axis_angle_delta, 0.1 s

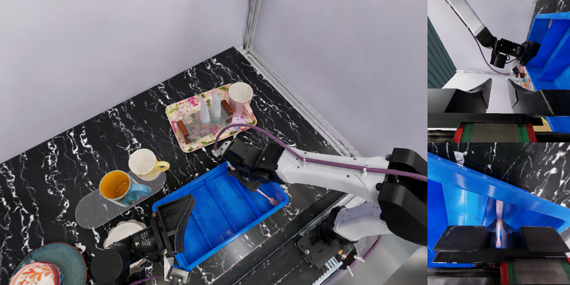R 255 -202 28, 25 2 -97, 29 -95 6, 10. L 264 -8 211, -17 -98 7, -4 -7 -100, 41. Camera 153 2 757, 35 -24 -91, -56 -83 0

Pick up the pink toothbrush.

right position: 0.0 -0.1 1.9; rotation: -0.31 0.94 0.15 10.3; gripper: 0.0
left position: 0.0 0.0 0.0; rotation: -0.17 -0.98 0.08 0.2; gripper: 4.0
